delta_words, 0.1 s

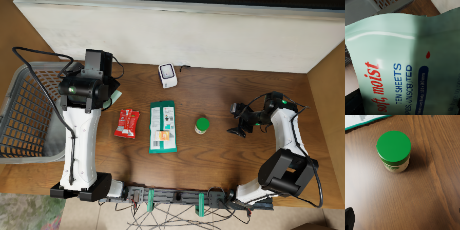R 288 744 294, -62 76 19, 30 0 96, 97. L -243 528 321, -36 79 50, 62 -20 76, 71. Camera 908, 2 92 40, 100 -2 0

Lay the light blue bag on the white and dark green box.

R right 0 tipaway 0 close 1 L right 27 down 9 away 3 tipaway 2 ccw 5 tipright 6 close 5
